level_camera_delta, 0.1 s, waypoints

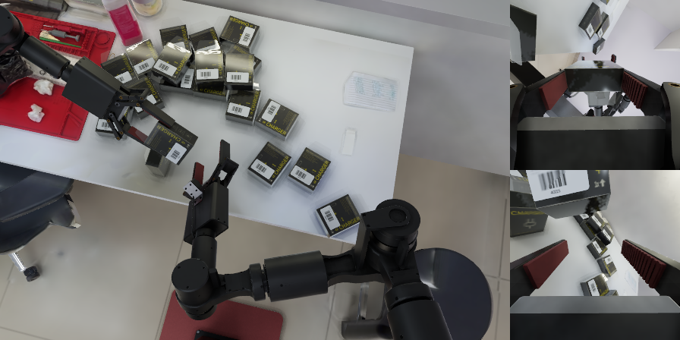R -98 974 308, -1 46 89, 67 -66 35, 84. L -202 931 338, 81 35 -47, 55 -75 38, 73. Camera 1130, 0 96 27, 100 0 0

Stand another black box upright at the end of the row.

R583552536470547519502 L501501500499501501495
